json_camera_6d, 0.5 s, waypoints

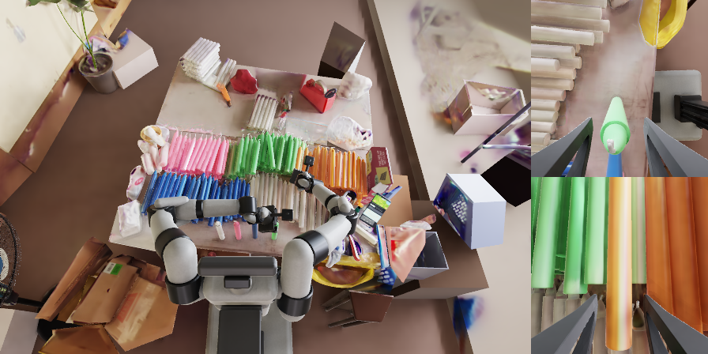R 151 -6 1487, -17 -18 97, 93 29 22, 42. L 39 200 1269, 41 46 79, -3 87 -49, 47. Camera 1376, 2 -48 -88
{"right": {"position": [0.151, -0.006, 1.487], "rotation": [0.323, -0.939, -0.121, 0.932, 0.292, 0.216], "gripper": 0.042}, "left": {"position": [0.039, 0.200, 1.269], "rotation": [0.913, -0.177, -0.367, -0.030, 0.869, -0.493], "gripper": 0.047}}

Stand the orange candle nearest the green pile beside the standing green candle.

{"right": {"position": [0.150, -0.007, 1.490], "rotation": [0.328, -0.936, -0.124, 0.929, 0.296, 0.220], "gripper": 0.012}, "left": {"position": [0.036, 0.155, 1.221], "rotation": [0.900, -0.232, -0.368, 0.013, 0.859, -0.511], "gripper": 0.048}}
